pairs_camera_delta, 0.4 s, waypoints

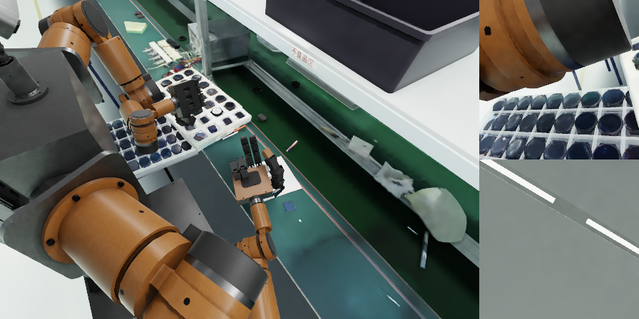R 59 -40 786, 1 -77 -64, 71 45 -54, 70, tips -97 -70 152, -118 -143 154, -93 -161 152, -38 -90 42, -19 -109 34. L -269 -238 1078, -69 9 71, 26 -89 36, 44, tips -93 73 149, -109 131 149, -73 135 149, -37 90 42, -19 109 35. Camera 823, 0 -60 -80

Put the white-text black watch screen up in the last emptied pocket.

R: position x=+0 y=+0 z=+0 rotation rx=+0.1 ry=-0.2 rz=-0.1 grip=-1 thumb thumb_x=-1 thumb_y=-1 thumb_z=-1 index index_x=-1 index_y=-1 index_z=+0 middle middle_x=-1 middle_y=-1 middle_z=+0 ring ring_x=+0 ring_y=+0 ring_z=+0 little little_x=+0 little_y=+0 little_z=+0 | L: position x=-15 y=-8 z=-3 rotation rx=+2.5 ry=-3.6 rz=+2.6 grip=-2 thumb thumb_x=+1 thumb_y=-1 thumb_z=+1 index index_x=+0 index_y=+0 index_z=+0 middle middle_x=+0 middle_y=+0 middle_z=+0 ring ring_x=+0 ring_y=+0 ring_z=+0 little little_x=+0 little_y=+0 little_z=+0
